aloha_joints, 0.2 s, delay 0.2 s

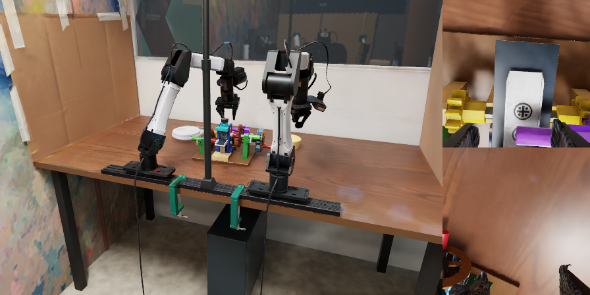R joints -5 75 70 -71 -3 60, 262 -265 209, 24 2 -97, -88 -41 -23, 39. L joints -28 117 106 -68 -5 -34, 396 62 159, 21 0 -98, 12 -99 2, 48. Camera -982 -405 575, 88 32 -36, 34 -94 0
[-0.487, 2.034, 1.848, -1.194, -0.091, -0.593, 0.51, -0.093, 1.306, 1.221, -1.232, -0.055, 1.043, 0.42]

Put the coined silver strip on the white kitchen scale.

[-0.492, 2.089, 1.913, -1.174, -0.120, -0.542, 0.51, -0.087, 1.298, 1.203, -1.221, -0.019, 1.034, 0.43]
